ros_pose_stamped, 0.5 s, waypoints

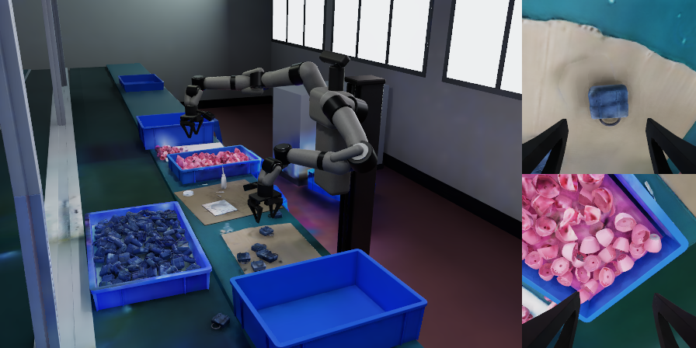R 465 -452 218, 0 0 -100, 65 76 -1, 60. L 349 200 68, 0 -3 -100, -96 -29 1, 64. Camera 898 1707 817, -31 -89 -34, -94 33 0
right_pose: {position: {x: 0.4652, y: -0.4518, z: 0.2176}, orientation: {x: -0.347, y: -0.938, z: 0.002, w: 0.001}}
right_gripper: {position: 0.0600}
left_pose: {position: {x: 0.3494, y: 0.2000, z: 0.0679}, orientation: {x: 0.805, y: -0.594, z: 0.006, w: 0.012}}
left_gripper: {position: 0.0639}

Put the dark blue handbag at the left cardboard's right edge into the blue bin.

right_pose: {position: {x: 0.4652, y: -0.4520, z: 0.2175}, orientation: {x: -0.348, y: -0.938, z: 0.003, w: 0.001}}
right_gripper: {position: 0.0607}
left_pose: {position: {x: 0.3430, y: 0.2002, z: 0.0649}, orientation: {x: 0.800, y: -0.600, z: 0.003, w: 0.003}}
left_gripper: {position: 0.0647}
